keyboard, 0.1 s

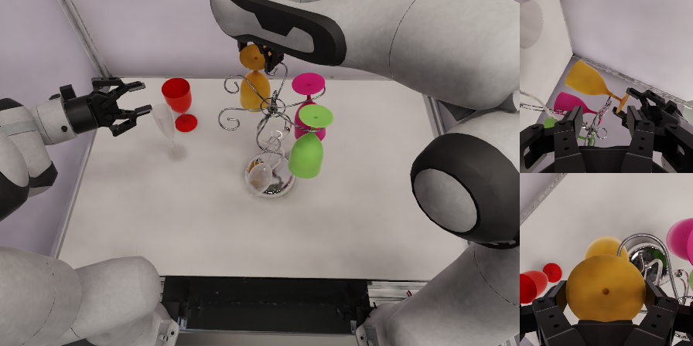R -12 571 632, -4 99 12, 73 11 -68, 72. L -275 619 555, 89 10 45, -9 -92 39, 47. Camera 947, 0 87 50, 100 1 0

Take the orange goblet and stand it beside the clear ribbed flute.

R> a9 r2 w8 j1 x40 L> d1 r2 k4 l2 x1
